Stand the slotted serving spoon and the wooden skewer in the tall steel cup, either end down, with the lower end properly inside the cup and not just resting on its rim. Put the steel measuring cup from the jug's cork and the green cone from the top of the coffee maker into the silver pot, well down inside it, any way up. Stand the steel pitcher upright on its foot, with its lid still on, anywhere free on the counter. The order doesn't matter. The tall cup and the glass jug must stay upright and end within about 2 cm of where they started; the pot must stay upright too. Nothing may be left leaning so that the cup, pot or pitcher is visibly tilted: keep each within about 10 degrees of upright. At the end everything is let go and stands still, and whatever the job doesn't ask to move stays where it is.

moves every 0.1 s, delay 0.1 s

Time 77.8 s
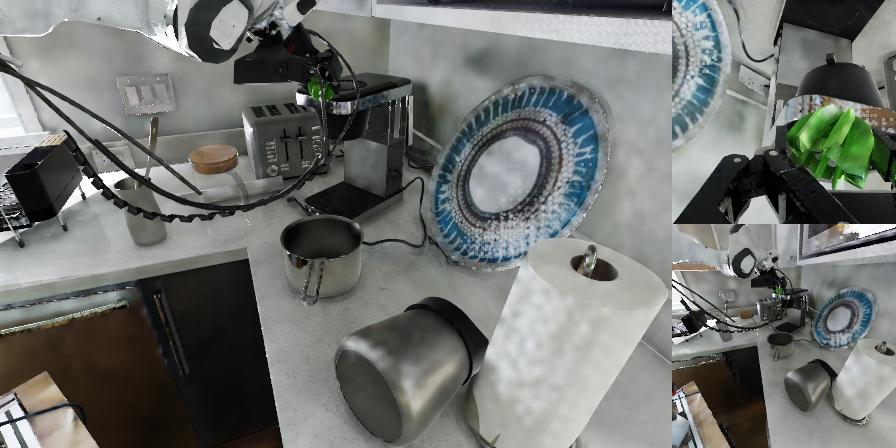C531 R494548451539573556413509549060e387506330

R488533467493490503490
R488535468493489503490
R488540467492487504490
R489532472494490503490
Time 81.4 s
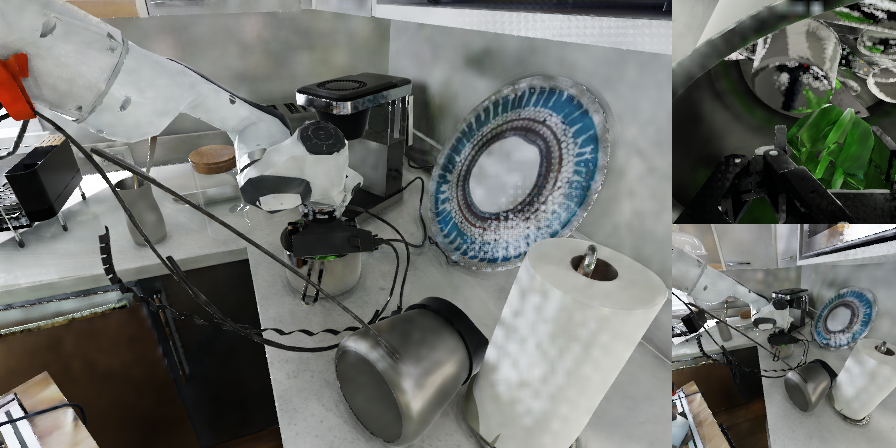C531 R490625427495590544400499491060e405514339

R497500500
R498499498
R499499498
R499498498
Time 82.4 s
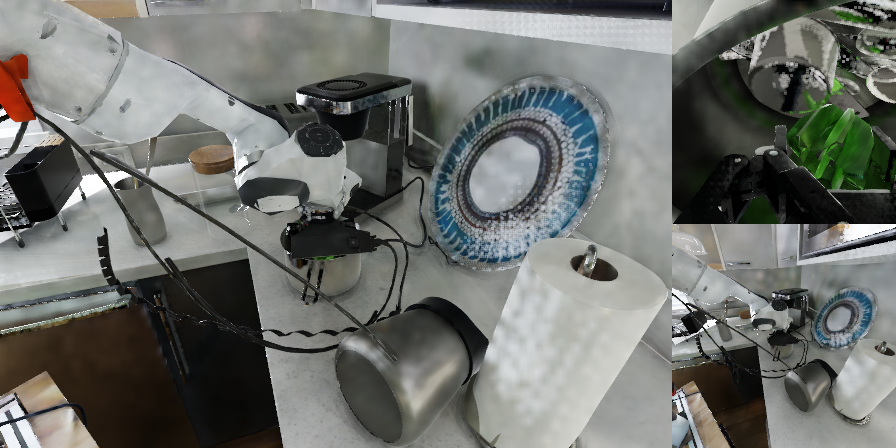C531 R490625427495589545400499491060e405514338

hold
hold
hold
hold
R500501500499500500514
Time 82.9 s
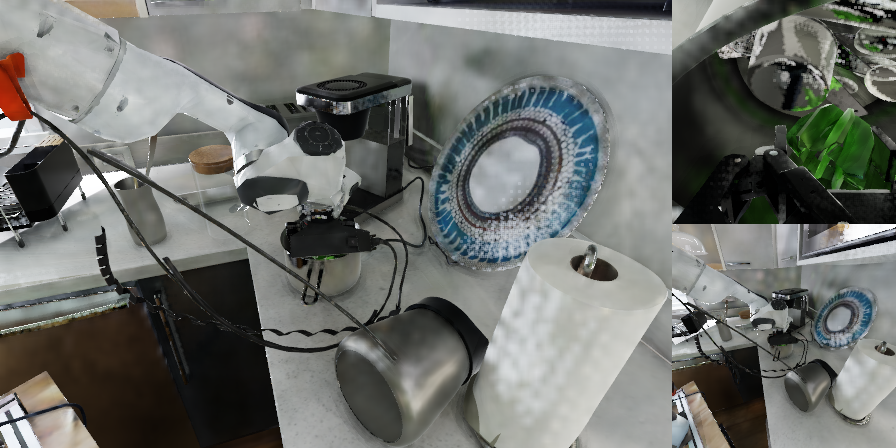C531 R490625427496589545400500491060e405514338

R500501500499500500509
R500501500499500500509
hold
hold
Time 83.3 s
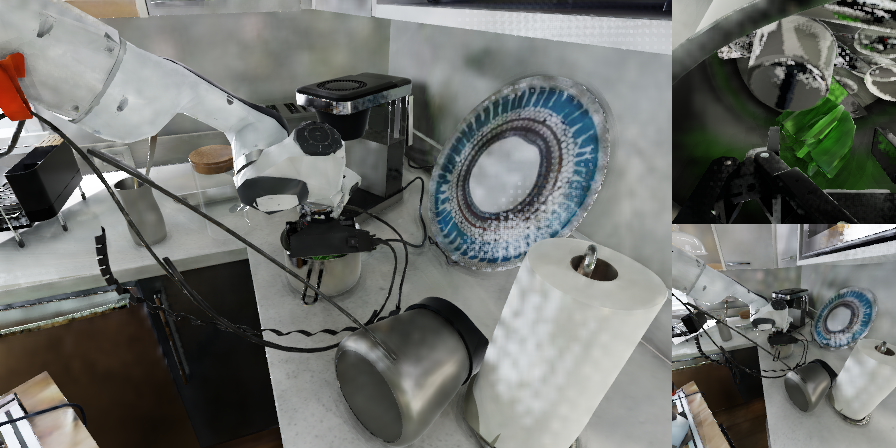C531 R490625427496589545400500491069e405514338

hold
hold
hold
hold
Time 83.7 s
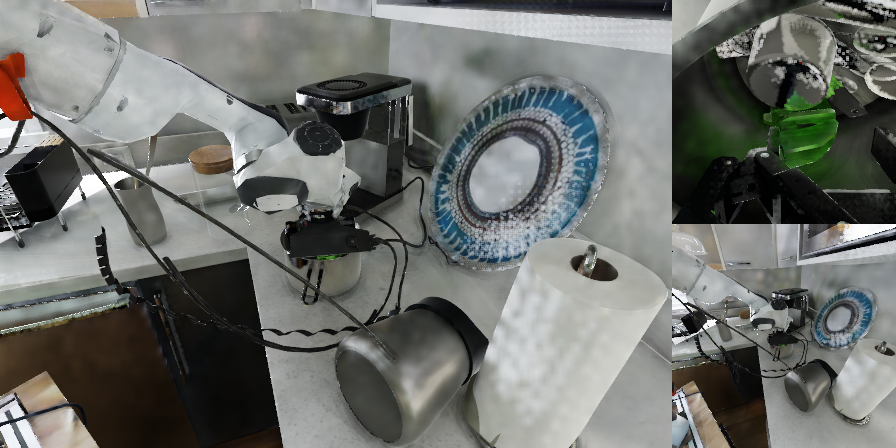C531 R490625427495589545400500491069e405514338

hold
hold
hold
hold
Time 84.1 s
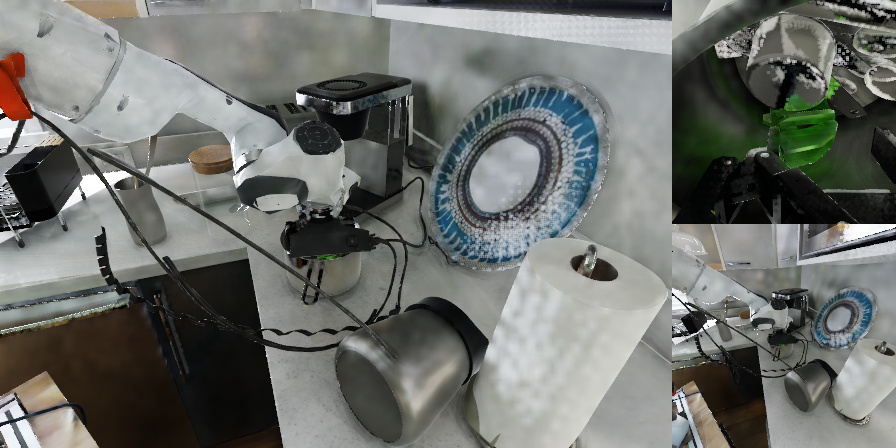C531 R490625427496590544400500491069e405514338

hold
hold
R501485500
R501470500
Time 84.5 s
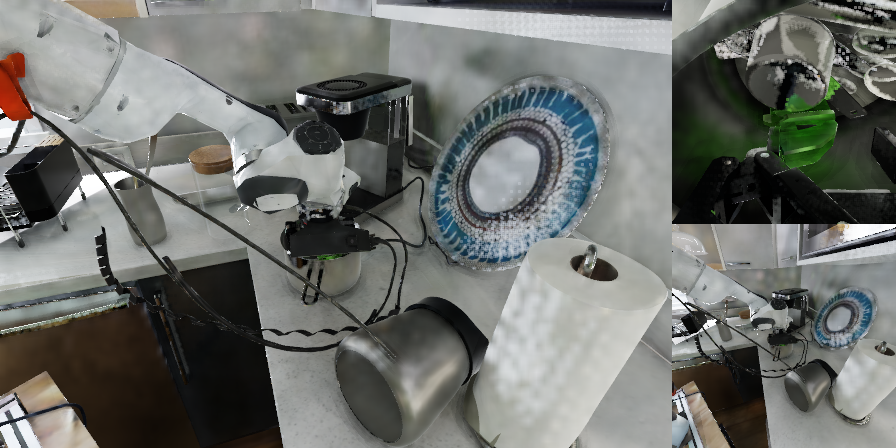C531 R490625427496590544400500491069e404513337

R500456500
R499446500
R498443499
R497444499
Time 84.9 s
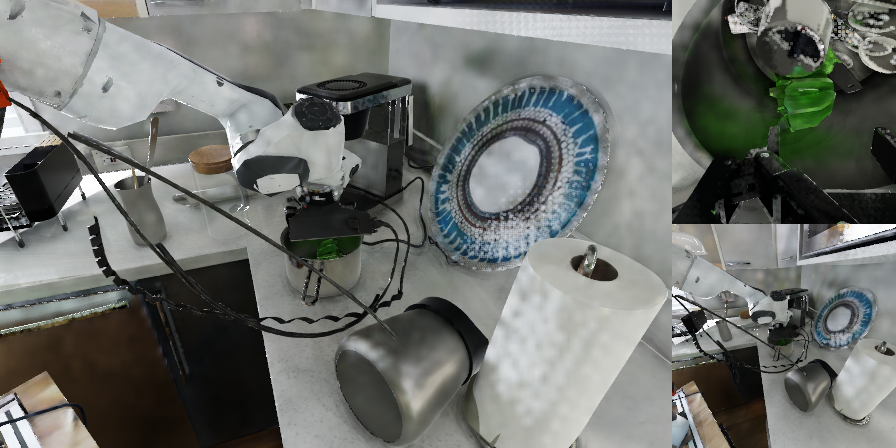C531 R490612427497590544400500491069e401511335

R499457493495505500500
R501469487489511500500
R504481477484515500500
R506487471482518500500
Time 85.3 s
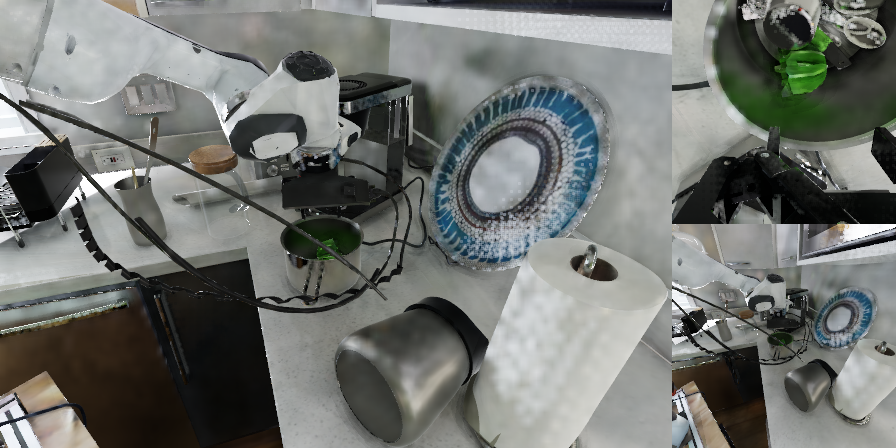C531 R491601423501593536400501500069e396509332

R510491464481519500500
R512492459481519500500
R513493456481519500494
R514493454481520500494
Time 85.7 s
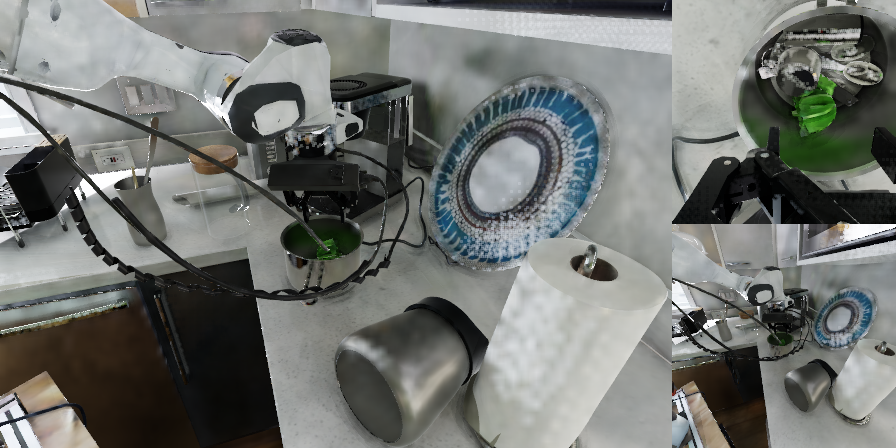C531 R495599411508599515402505519068e395508331

R514493454481520500491
R515493455481520499500
R516494456482520499492
R517495457482521499495
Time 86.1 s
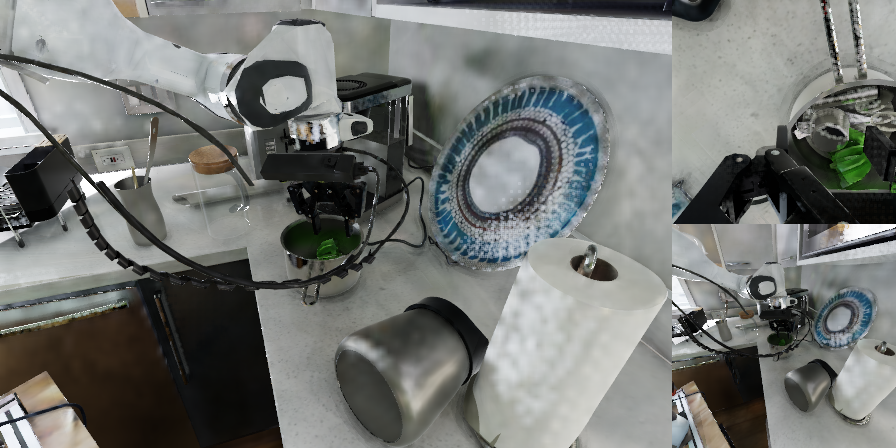C531 R499597396511599493408513537058e395508331

R514499472487515500500
R516500473487515501495
R517501471486516501500
R515501478489512501500
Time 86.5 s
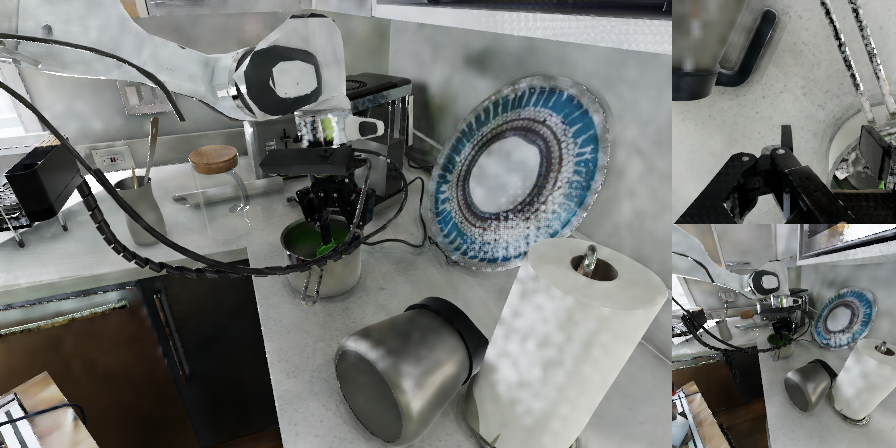C531 R502596384510597478416520550050e398509332

R517502476488514500500
R517503472486516500500
R518507469483519500490
R519511470482520501490
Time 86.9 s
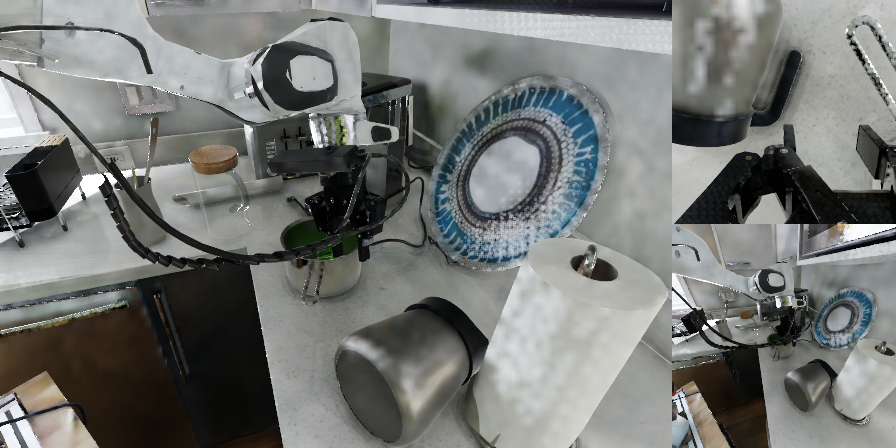C531 R506595374506593464425529560048e402512335

R519522477481521501486
R519530483481521501495
R516541494481519501493
R514546502483517502500
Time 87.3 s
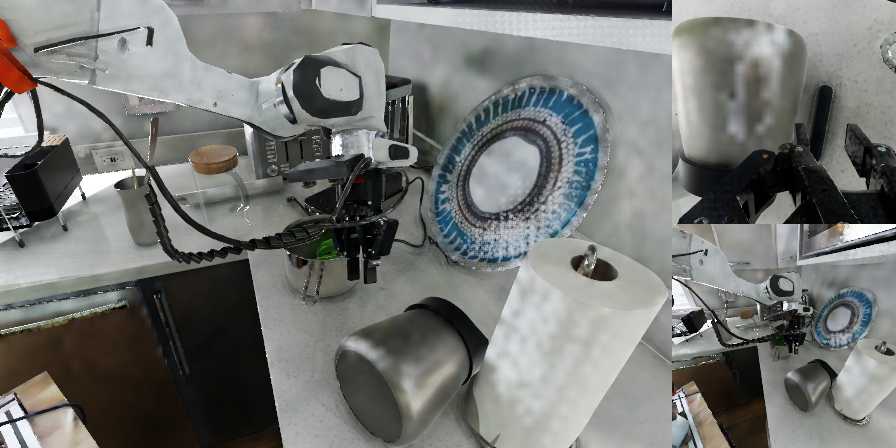C531 R510601366497585447439541568034e410519342

R511545507485514502500
R509533508489509502500
R507526504492507502500
R505520500494506502500
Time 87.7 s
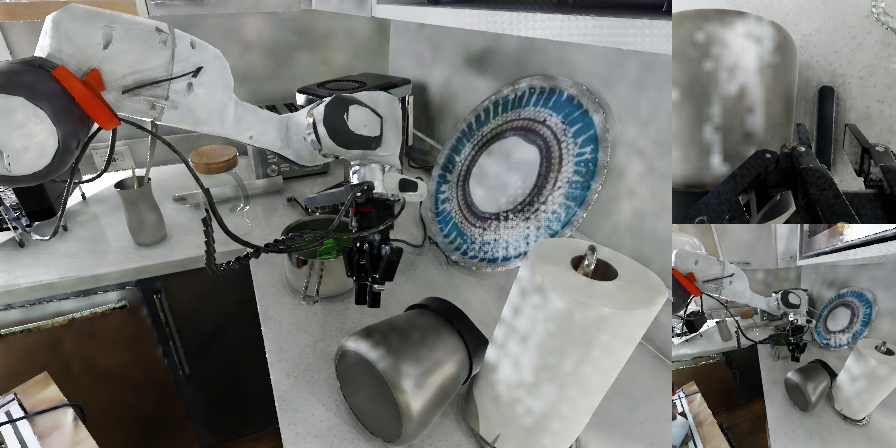C531 R512613367490578438447549569031e419528350

R503517497495505502500
R501516497496505502500
R500516498496504502500
R499515499496503502500
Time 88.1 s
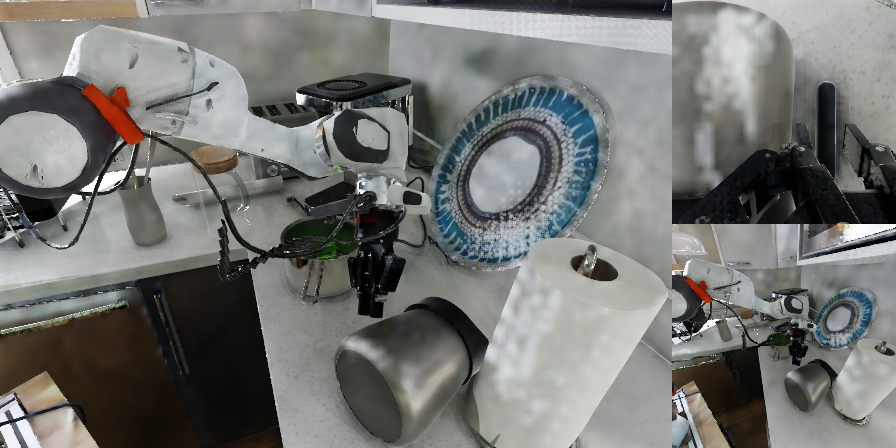C531 R512617365488575435451552570031e421532352

R499514500497503502500
R499514499497502502500
R499514499497502502500
R499512499497502502500
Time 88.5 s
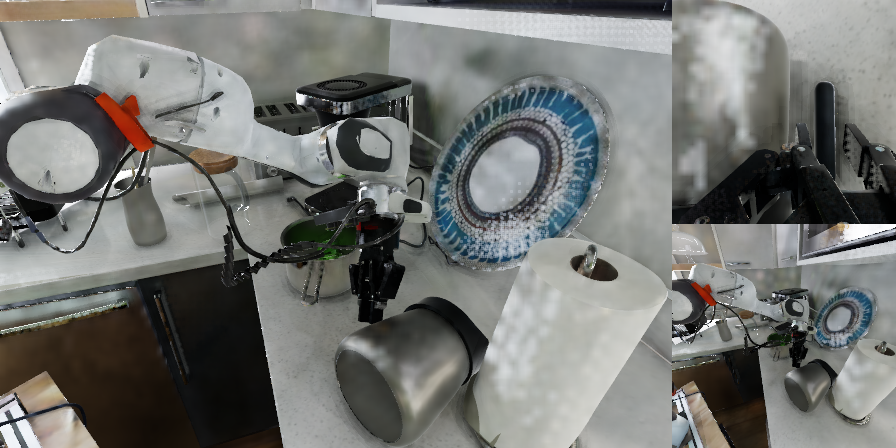C531 R512620364486573434453554570031e423534353

R499509500498502503500
R500506501499501503500
R500505502
R499504502
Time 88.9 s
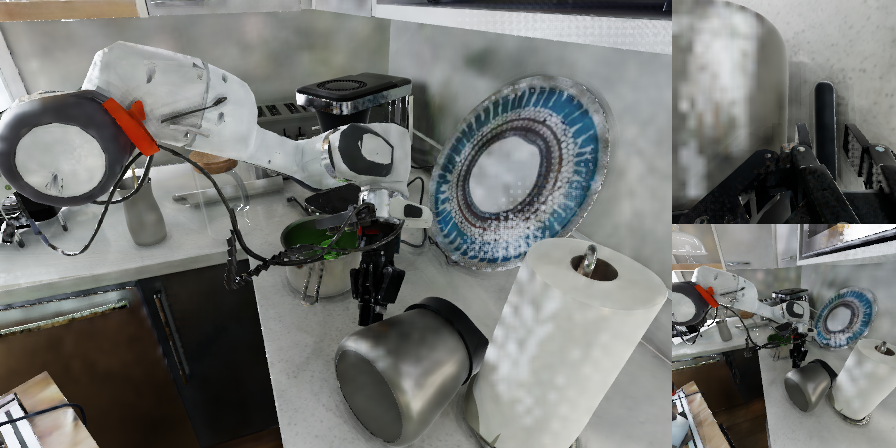C531 R513621364486573433454555569031e423536354

R498505502
R499505502
R499505502
R499503502
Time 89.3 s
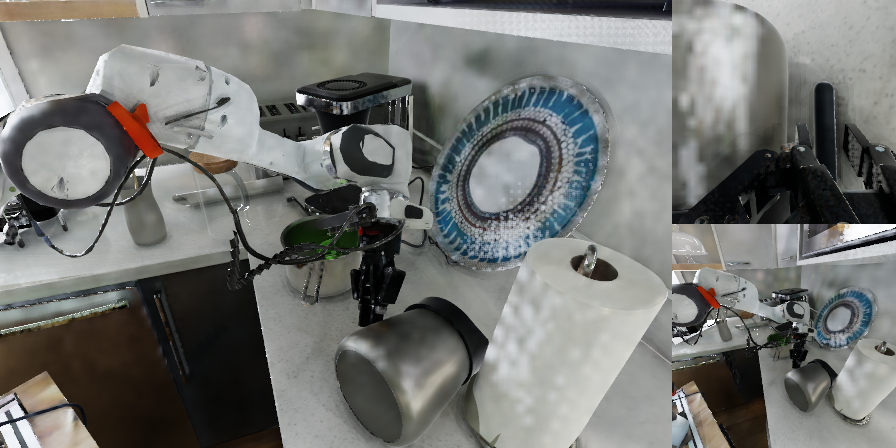C531 R512622364485572432453556569031e424537354

R499501502
R498500502
hold
hold
